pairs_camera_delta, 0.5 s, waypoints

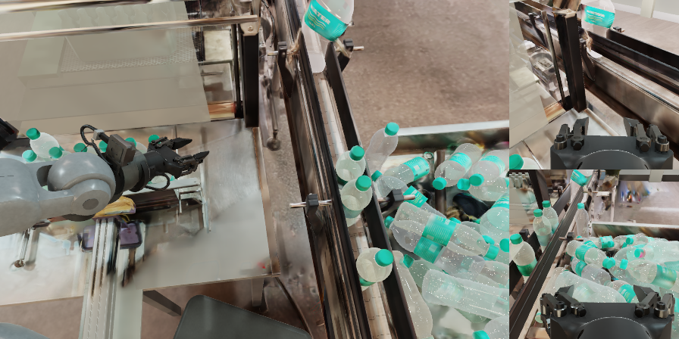R 534 279 505, -18 -40 90, 98 -18 11, 89. L -130 -50 768, 50 -29 82, 79 53 -30, 53. Camera 984, 0 -48 -87

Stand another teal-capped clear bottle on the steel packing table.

L: position x=+194 y=+18 z=-39 rotation rx=+0.4 ry=+7.4 rz=+13.7 grip=+1
